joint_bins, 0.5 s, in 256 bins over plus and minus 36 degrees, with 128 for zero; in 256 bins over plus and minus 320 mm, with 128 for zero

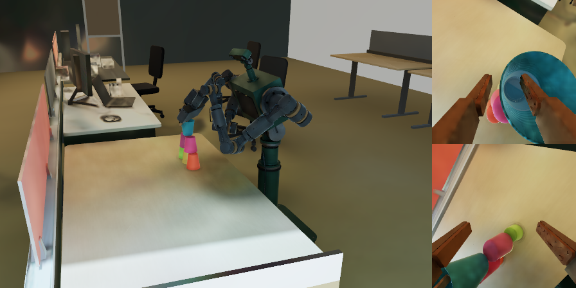R joints 160 -135 50 106 -57 -139 -116, 462 -202 254, 61 -20 -76, -72 -54 -43, 71. L joints -152 -117 141 -107 -22 108 -18, 520 -48 243, 24 -60 -76, -86 -50 12, 30. Base. Head 12 49. Camera 1090 1967 882, -33 -88 -34, -94 35 0

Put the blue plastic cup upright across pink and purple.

128 128 128 128 128 128 128 255 122 125 124 129 125 134 127 107 128 128 128 128 128
